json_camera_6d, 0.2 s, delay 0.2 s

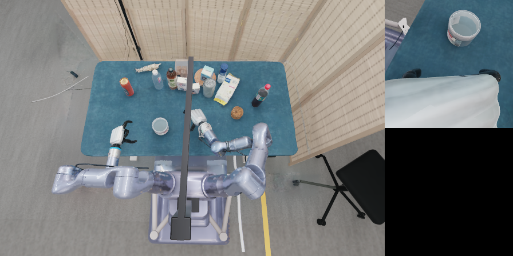R -27 -37 1158, -62 35 71, -31 -93 19, 102, tips -16 72 136, -21 161 137, -27 79 86, -39 82 70, -56 79 65. L -343 24 1124, 73 -14 66, -24 -97 6, 101, tips 14 73 135, 26 162 137, 30 80 88, 41 82 68, 57 79 64. Camera 1213, 0 -31 -95
{"right": {"position": [-0.027, -0.037, 1.158], "rotation": [-0.724, 0.098, -0.682, -0.308, -0.932, 0.193], "gripper": 0.102, "thumb": [-0.016, 0.072, 0.136], "index": [-0.021, 0.161, 0.137], "middle": [-0.027, 0.079, 0.086], "ring": [-0.039, 0.082, 0.070], "little": [-0.056, 0.079, 0.065]}, "left": {"position": [-0.343, 0.024, 1.124], "rotation": [-0.636, 0.204, 0.744, -0.237, -0.969, 0.063], "gripper": 0.101, "thumb": [0.014, 0.073, 0.135], "index": [0.026, 0.162, 0.137], "middle": [0.030, 0.080, 0.088], "ring": [0.041, 0.082, 0.068], "little": [0.057, 0.079, 0.064]}}

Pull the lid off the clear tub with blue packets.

{"right": {"position": [-0.090, -0.040, 1.177], "rotation": [-0.706, 0.089, -0.702, -0.350, -0.906, 0.238], "gripper": 0.102, "thumb": [-0.016, 0.072, 0.136], "index": [-0.021, 0.161, 0.137], "middle": [-0.027, 0.079, 0.086], "ring": [-0.039, 0.082, 0.070], "little": [-0.056, 0.079, 0.065]}, "left": {"position": [-0.308, 0.018, 1.169], "rotation": [-0.508, 0.314, 0.802, -0.314, -0.935, 0.167], "gripper": 0.101, "thumb": [0.014, 0.073, 0.135], "index": [0.026, 0.162, 0.137], "middle": [0.030, 0.080, 0.088], "ring": [0.041, 0.082, 0.068], "little": [0.057, 0.079, 0.064]}}
